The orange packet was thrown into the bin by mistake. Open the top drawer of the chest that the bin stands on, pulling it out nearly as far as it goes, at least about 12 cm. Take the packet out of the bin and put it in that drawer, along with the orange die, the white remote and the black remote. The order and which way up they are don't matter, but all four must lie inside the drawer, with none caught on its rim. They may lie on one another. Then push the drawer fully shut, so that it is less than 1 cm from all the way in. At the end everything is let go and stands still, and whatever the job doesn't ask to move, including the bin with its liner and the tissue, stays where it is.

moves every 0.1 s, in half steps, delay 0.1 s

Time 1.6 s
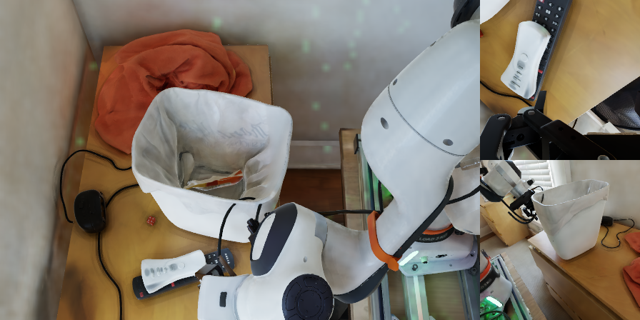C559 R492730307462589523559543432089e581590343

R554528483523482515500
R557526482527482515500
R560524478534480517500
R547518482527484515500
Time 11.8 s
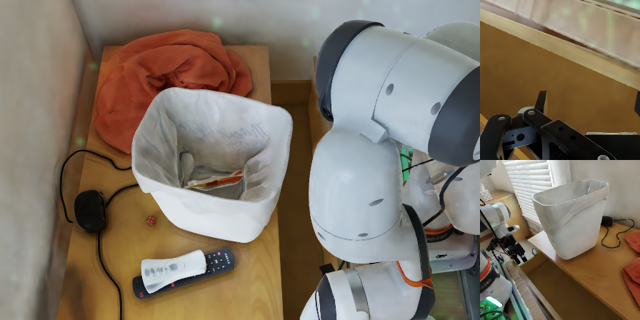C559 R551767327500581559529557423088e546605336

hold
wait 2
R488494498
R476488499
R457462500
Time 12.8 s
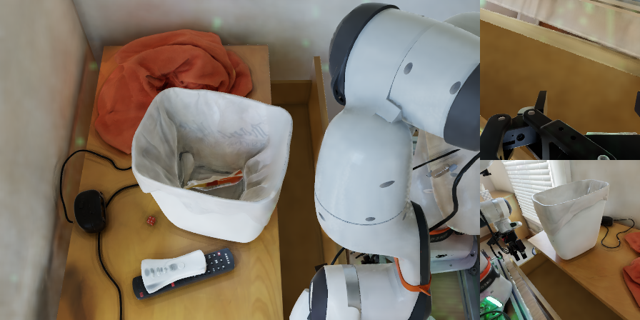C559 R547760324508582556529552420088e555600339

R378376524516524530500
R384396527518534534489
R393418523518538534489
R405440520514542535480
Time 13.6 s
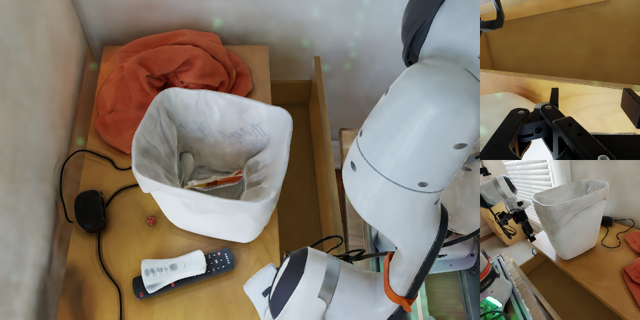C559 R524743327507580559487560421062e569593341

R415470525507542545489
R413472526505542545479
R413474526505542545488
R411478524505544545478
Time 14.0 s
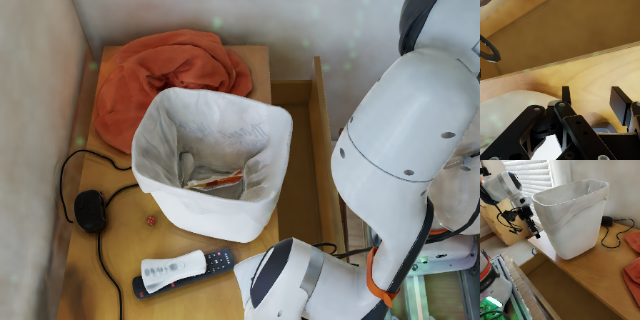C559 R516740329505581558460555427042e568593342

R410482523505544545487
R411486520504544543478
R410488518504546542487
R412488517505546541480
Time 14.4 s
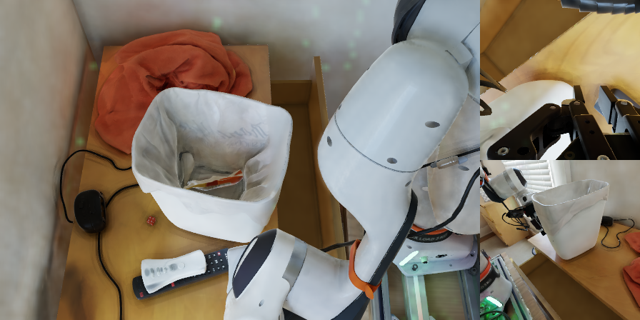C559 R507739332503582558436546438020e566594343

R410486516505546541486
R412484517507546540487
R414482521507546540494
R433482520508534531500
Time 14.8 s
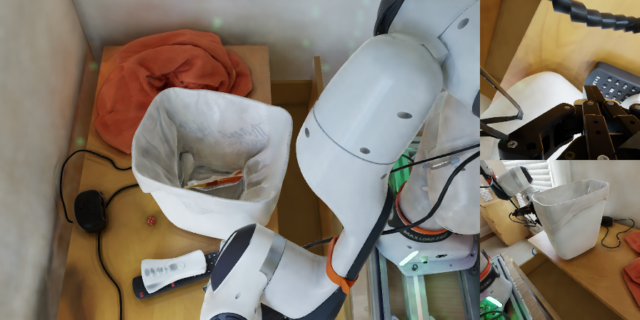C559 R497738332501583556417532455002e561595345

R439488526508530527500
R445492528510526524500
R446494532510524524500
R448494531511520522500
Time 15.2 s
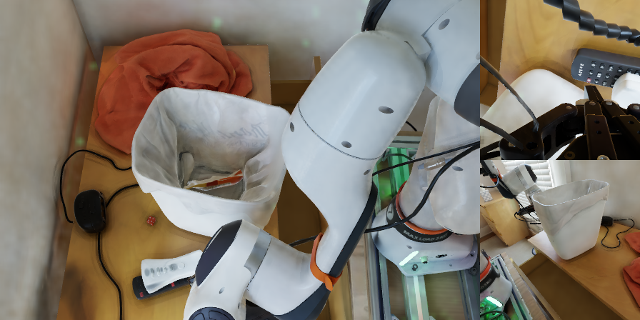C559 R492738333501583556408523467000e558596346

R455498528509516518500
R462500528510510513500
R466502528509508512500
R468502528509506512500
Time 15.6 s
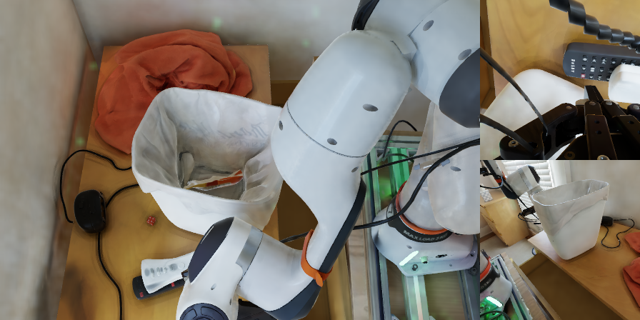C559 R489740336501583556405518474000e556598347

R468502528508506510500
R468498523506504510500
R469496519506502510500
R468492517506502510500
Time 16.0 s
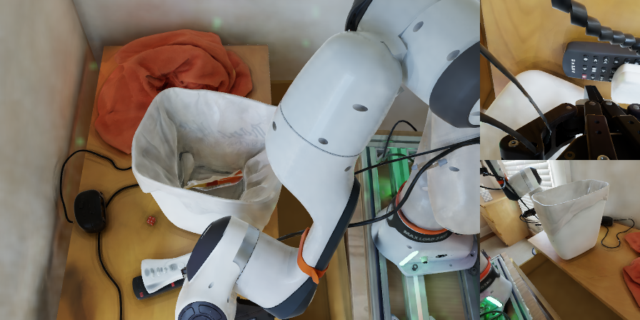C559 R489741337501582557405518476000e554598347

R469492514506502509500
R469490514506502509500
R469490514506502509500
R475492512505502507500
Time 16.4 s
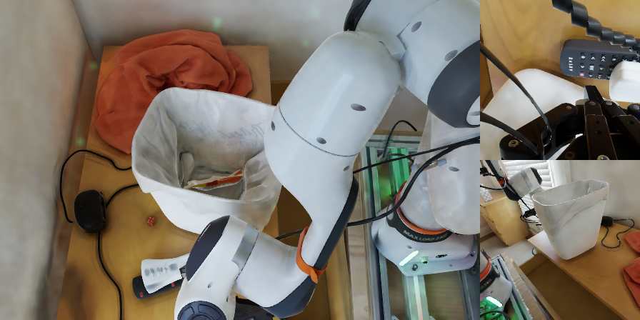C559 R487741338500582557404516476000e554598347

R486496508504500505500
R494498502
hold
R504498499
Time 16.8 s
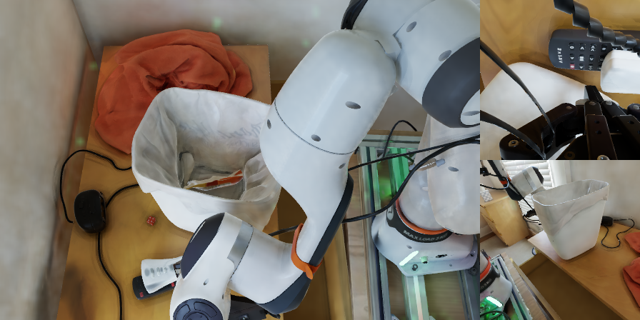C559 R485741339498581558404514477000e553599348

R503496501
R501496504
R501496504
R501496502
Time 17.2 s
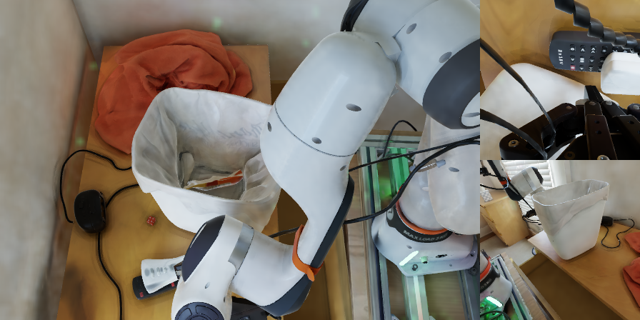C559 R485741339498581559404514477000e553599347

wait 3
R506514510503494514500
R511532522507486528500
R515544526507484529500
R523554525502486523500
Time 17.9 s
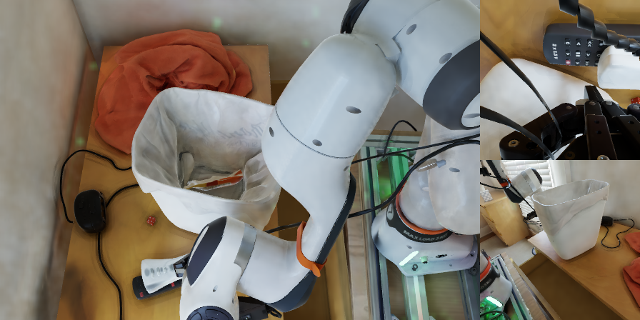C559 R483741341489578562404508474000e553599347

R520552522498492512500
R510548520494496507500
R508544510493504503500
R513540499492510501500
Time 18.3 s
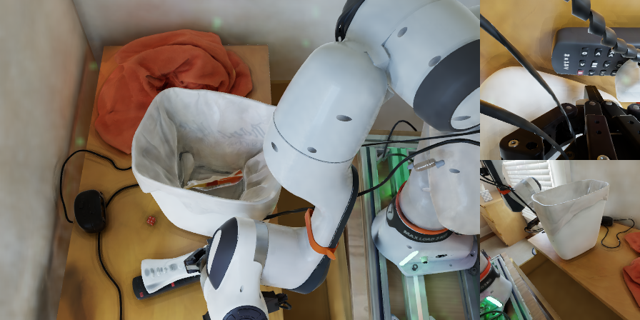C559 R485747346481575564405501470000e551600347

R522532474494518500500
R527524453494524500500
R531518432495534498500
R536516417495540498500
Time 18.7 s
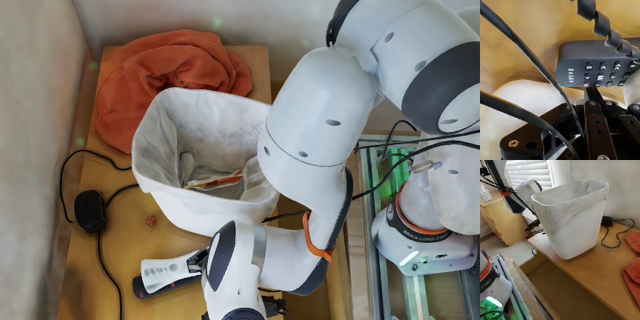C559 R487749345485575564403499477000e548602347

R532518406495544498500e463530461
R528518403494546496500e462534457
R520520404496546495500
R511518408497546497500
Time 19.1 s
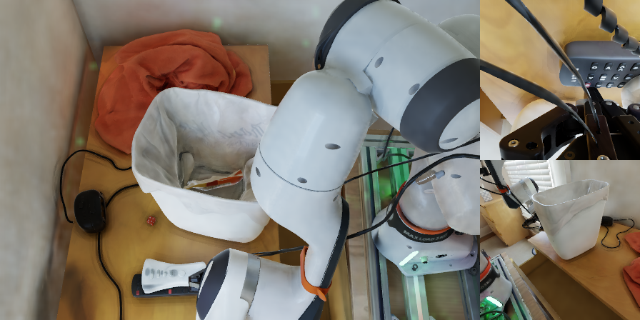C559 R491749333497576565400499497000e545604342

R503522419497542497500
R499524432496538495500
R500488444494528496500e494514468
R501452452494518496500e526488473
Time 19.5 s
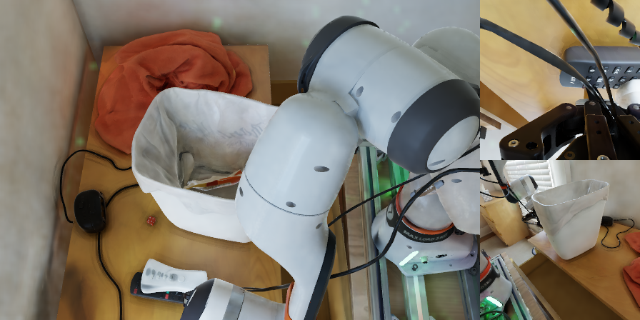C559 R491748323508575565401498515000e542608337

R502424461491506495500
R503402471490496491500
R505414490481484486500
R504434505473474481500
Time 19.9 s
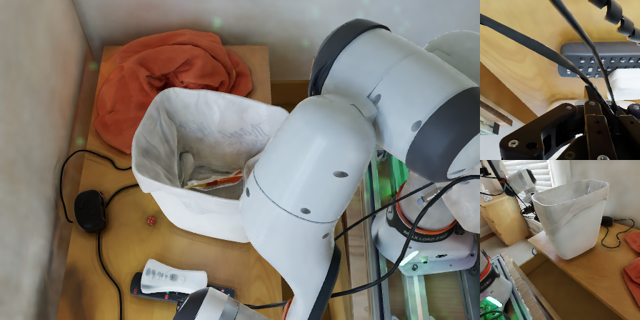C559 R489738316511577563402500517000e547605335

R510458513469468476514
R511476517464464475511
R511486513463460478520
R510488509461458479511
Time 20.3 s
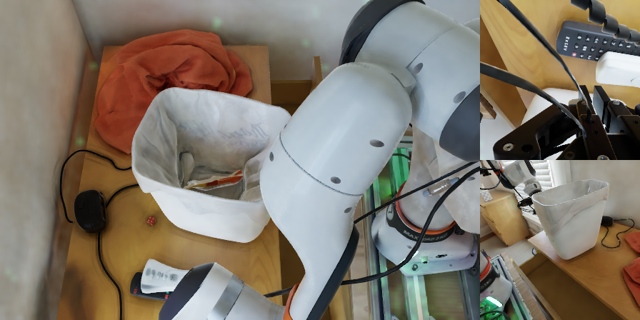C559 R487732318511583555401511503012e553600338

R509490505462458481520
R506490504462456481511
R501494502463456482521
R497496499464454484513
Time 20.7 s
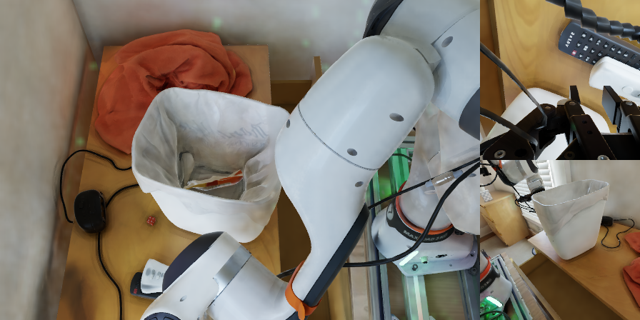C559 R486730318509590543404520480032e559597342

R494502496464454486522
R491504495465454488515
R487508494465454488522
R484512491466454490517
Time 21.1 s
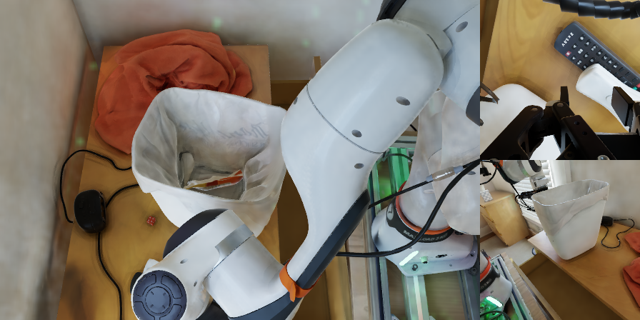C559 R483730318508595531413522455053e562595344

R482514492468456491509
R482516492472460494500
R486516491476466494500
R492516490481478497500
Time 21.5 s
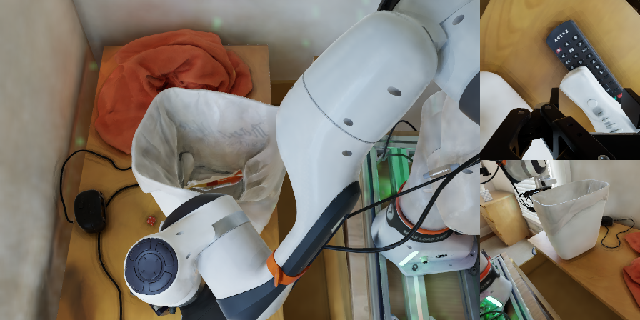C559 R479731317507598520426519435066e561595346

R494516490483482496500
R491518488484482498500
R489518487482480498500
R486518486481480497500
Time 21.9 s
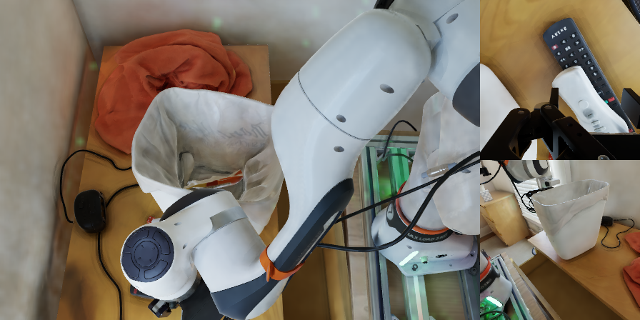C559 R477732317506599515435516426067e560595347

R489516489484486498500
R492514490488492498500
R494510490491496499500
R496508489491498499500
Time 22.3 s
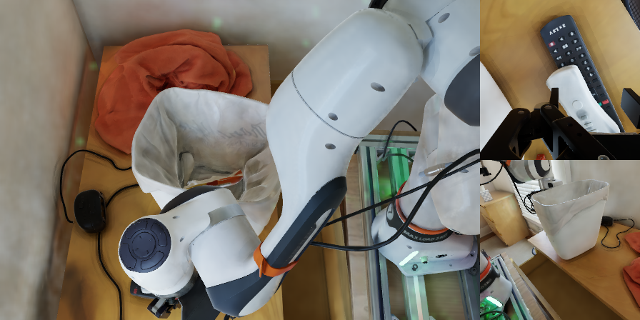C559 R477733317507599512439514422067e559596347

R496506489491498499500
R494506490491500499500
R495506493494500500500
R496506495
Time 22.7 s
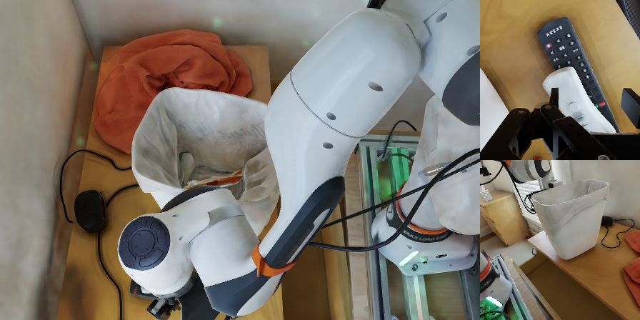C559 R476734316507599510440512421067e559596347

R499504496
hold
hold
hold
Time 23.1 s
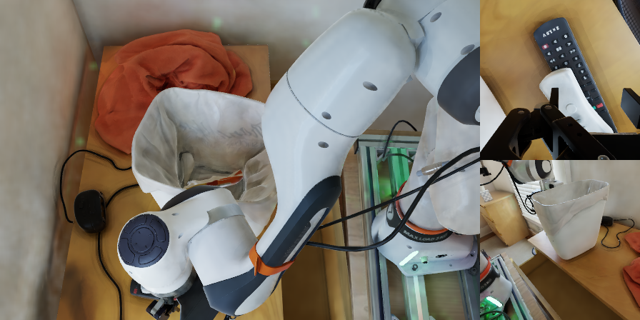C559 R476735315507599508440511421067e558596348

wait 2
R497500510500486496500
R496502517501470491500
R492504524500458485500
R492506529502454482500
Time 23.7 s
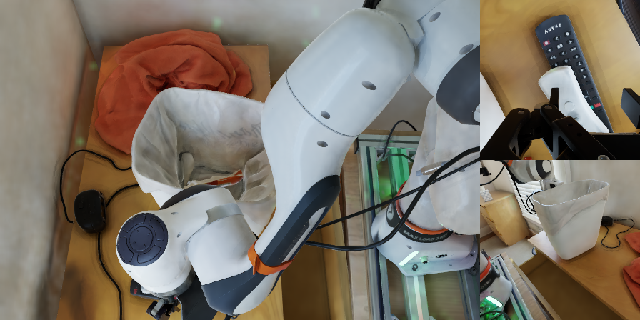C559 R475734316507599508447511416067e557597348

R490506530501452480500
R492508529501450480500
R494510528503448481500
R494512528503448481500
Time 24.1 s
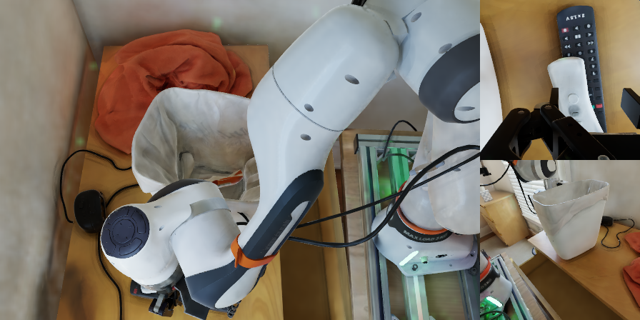C559 R474735319513599509469513406067e554598350

R498528527506460487500
R500542528505474491500
R506556526506486493500
R507564523505492496500
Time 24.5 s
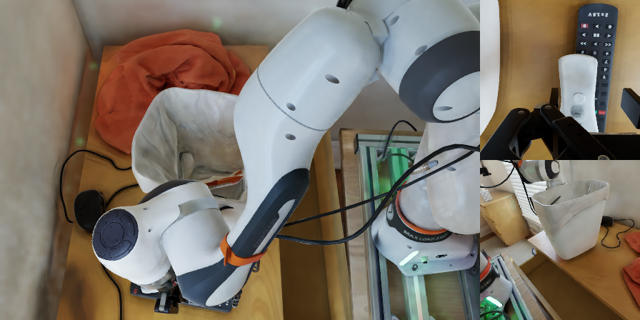C559 R474739322517598511487514402067e550600351

R503556518504496499500
R500546517
R498530518505498502500
R496520517506498504500
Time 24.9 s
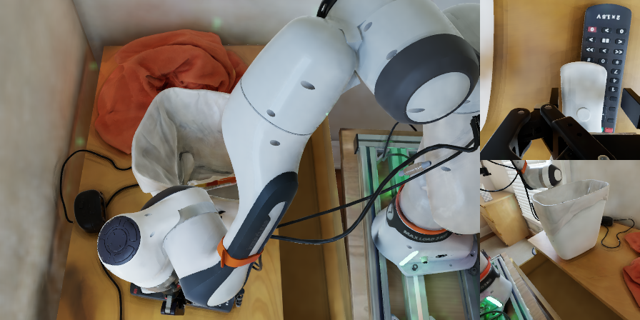C559 R476746323519597511490513401067e545603352

R495510515506500504500
R497508514506500504500
R498506516508500503500
R498506516508500503500
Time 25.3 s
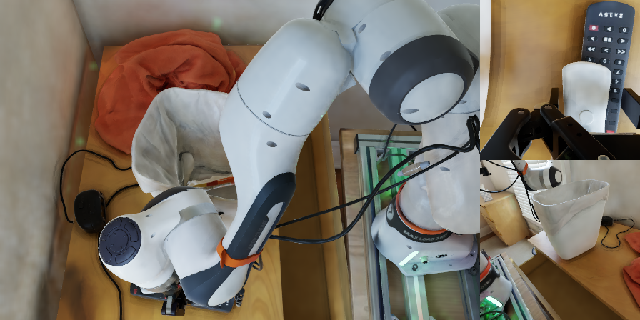C559 R476748323519598511490513401067e544604353

R498506516508500503500
R498506516508500503500
R498504512505502502500
R500504506
hold
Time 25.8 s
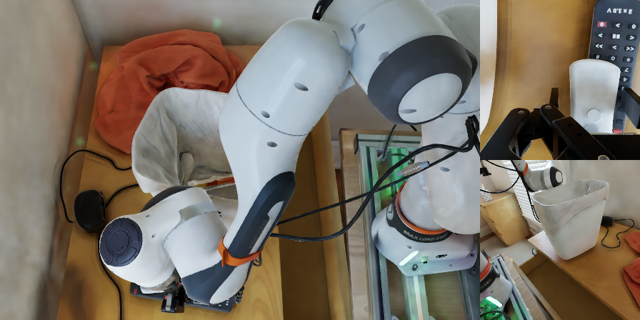C559 R475748325518597513490515402067e544604353

R502500499503500501460
R504500499501500502460
R502498499500500500460
R503498501500500500460
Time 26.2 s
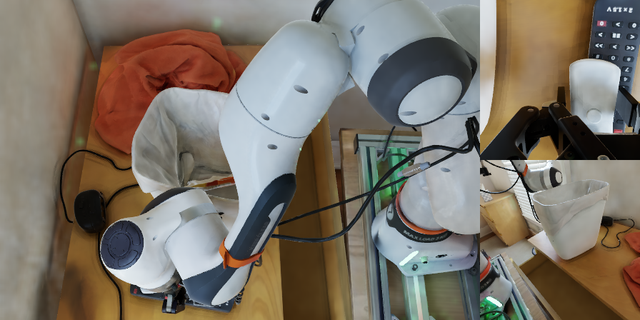C559 R475748325518597514490516402054e544604352

R503498501500500500460
R503498501500500500460
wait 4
R500472500
R497444499
R494398496
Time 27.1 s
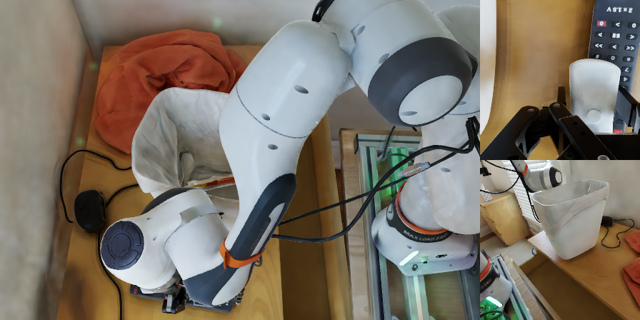C559 R475748325517598514490516402054e545603352

R494356491500502500490
R494326490500504500490
R494312491500506500490
R497312497500506500490
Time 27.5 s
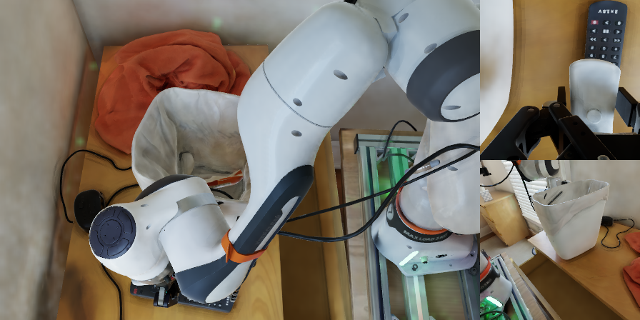C559 R473731324515598515486517402054e554598350

R498316501500508500490
R500370500
R503422497
R506468493495498493490
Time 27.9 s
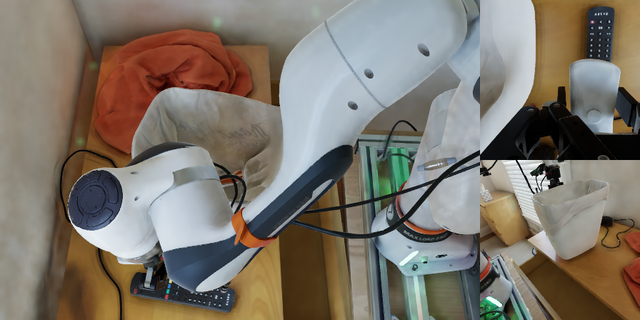C559 R472708325513598516481519404054e567593348

R505490491494496491490
R503496492494496491490
R503496490494496491490
R499496492495498493490
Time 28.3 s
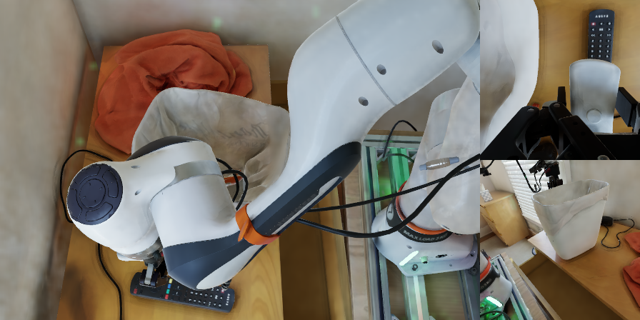C559 R473706325513598516481519404054e569592347

R496494491
R493496494
R494496496
hold
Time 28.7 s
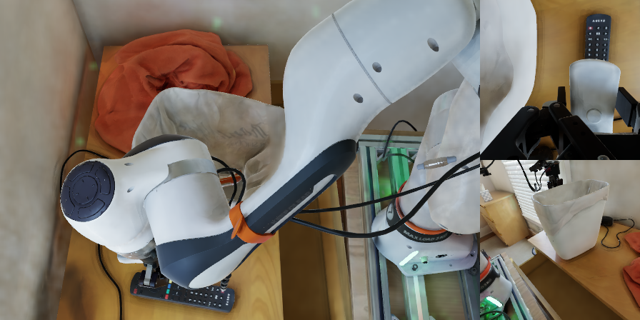C559 R472705324516598515482517403054e568593348

hold
hold
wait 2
R503452507501504502490
R501406514501508504490
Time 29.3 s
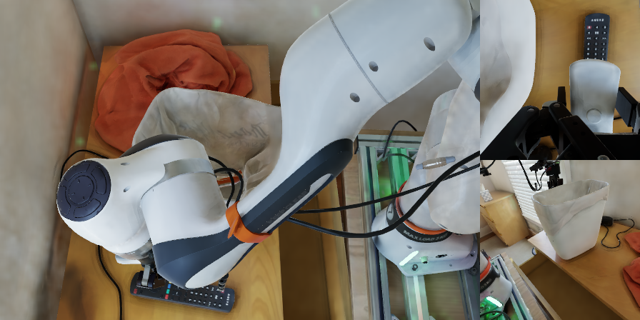C559 R472705324516598514482517403054e568593348

R505362530503512507490
R509338544502514510490
R521340569502516510490
R531352589500518511490
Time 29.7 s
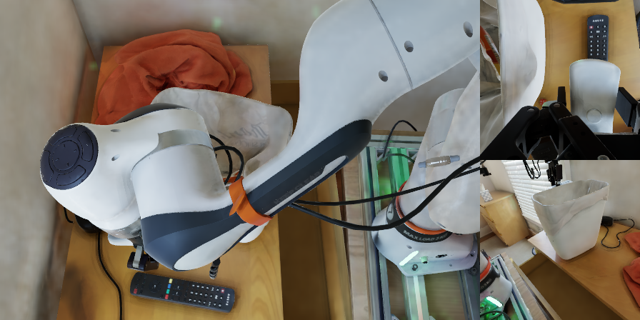C559 R472688327515598514477517404054e574591347

R534392598499518509490
R537426599498516507490
R537452595498516505490
R533476573500512504490
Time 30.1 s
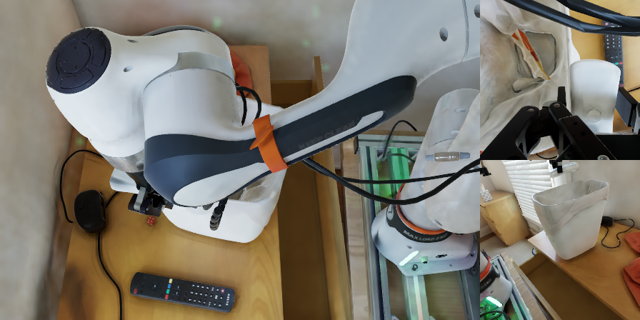C559 R475670340513598513468516407054e585590346

R538488573500512504490
R542494578500512504490
R546496589498512505490
R541496576498510505490
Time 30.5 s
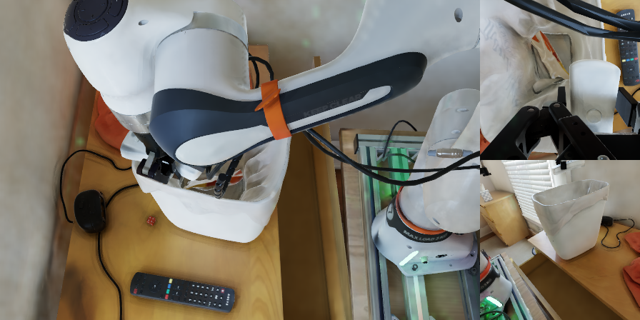C559 R479667351513598511462516409054e589589346

R543498577498510505490
R544502579498510505490
R547504587498512505490
R539506573500510504490
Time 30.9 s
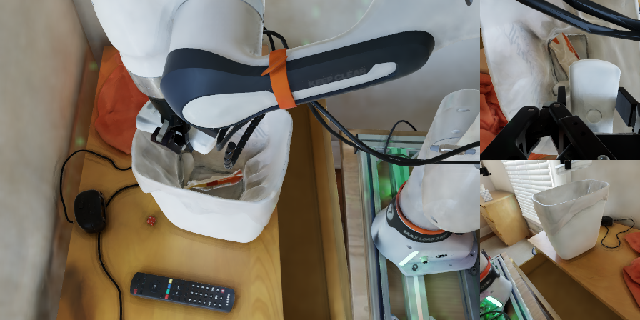C559 R484666363513599509457514411054e593589346

R539508577500510506490
R540510579500510506490
R542512589501512508490
R535510579501510508490
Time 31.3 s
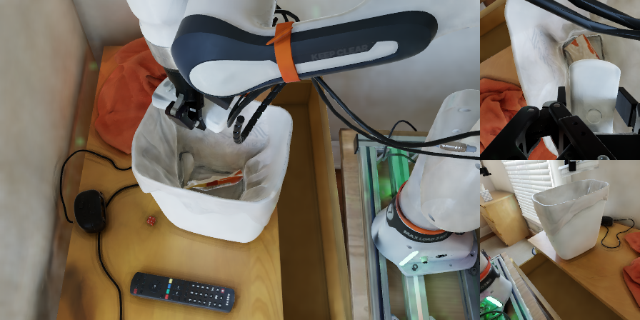C559 R489667373514599507452513413054e597589346

R535514583504510509490
R534516586506510509490
R537520595506510509490
R532518582505508507490
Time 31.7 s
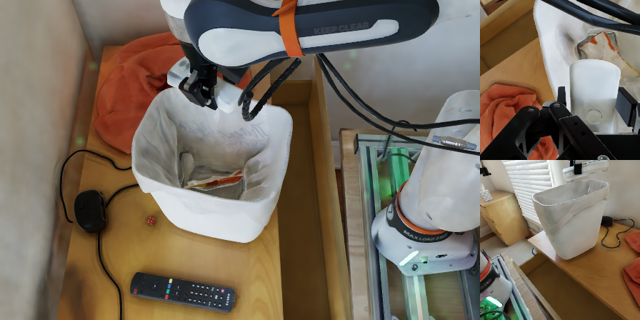C559 R494668384513599504447511416054e599590347

R535522583505508507490
R536526587507510508490
R541530593507512508490
R535526579507508508490
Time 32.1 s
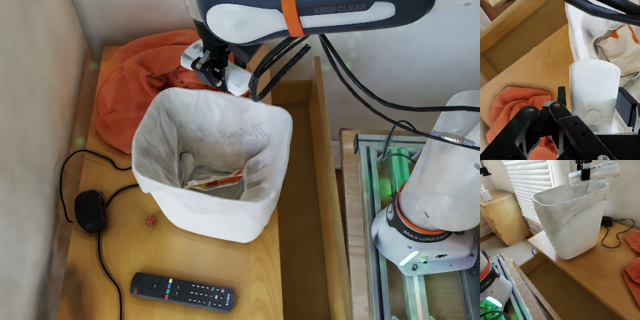C559 R499670396513599503441510420054e600590347

R537530578507508506490
R538534580507510506490
R543540586507512506490
R536536574507510506490e509502494
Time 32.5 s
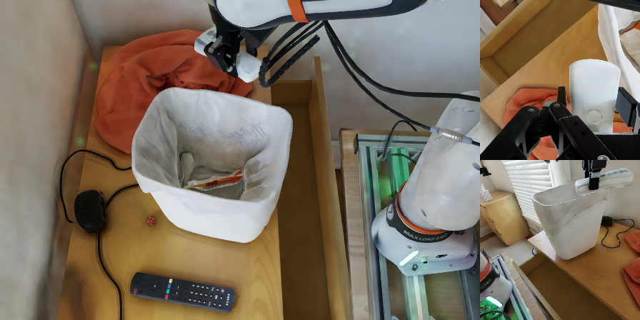C559 R503673405512599502437509423054e600590348

R536542576507510506490e503500497
R536548576507510506490
R539556582507510506490
R532550569506508504490
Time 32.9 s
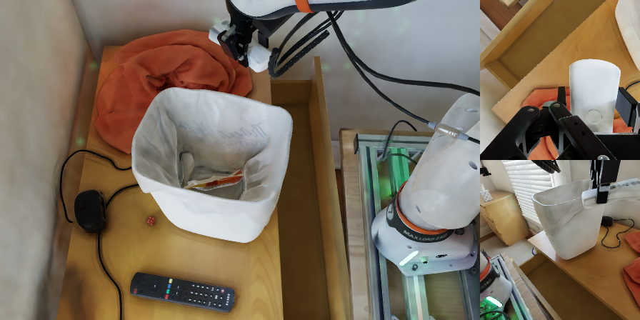C559 R508678415510599501432508427054e600590348

R534554570506510504490
R535558572506510504490
R536562576506510504490
R533554567506508504490
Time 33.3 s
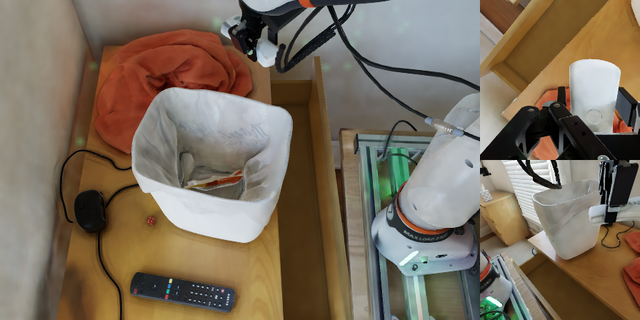C559 R513685424509600500427507432054e598589350

R530552559505508502490
R527546552507506502490
R523542547507506502490
R521538541507504502490
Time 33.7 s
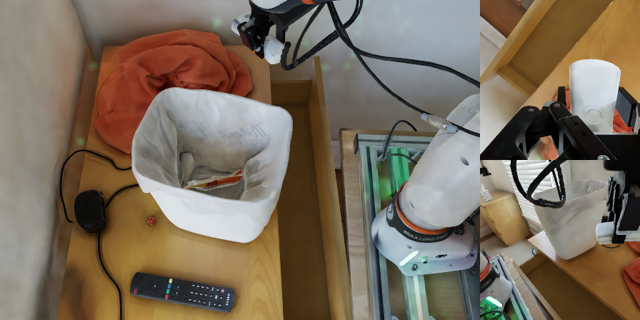C559 R517691431508600499424506436054e596589353

R518532536507502502490
R517528532507502502490
R515526528507502502490
R515524526507500502490
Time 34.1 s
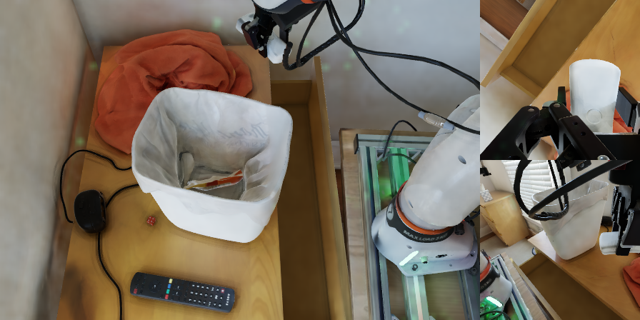C559 R519695435508600499421505438054e594589354

R515524526507500502490
R515524526507500502490
R514520525507500502490
R512516519507500502490
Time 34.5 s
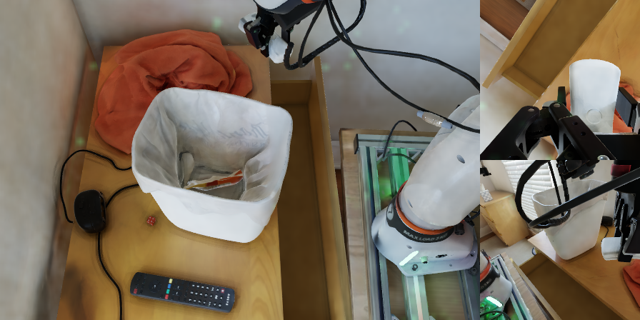C559 R520696437507600499421505439054e593589355

R508512516507498502490
R508510514507498502490
R507510512507498502490
R507510512507498502490
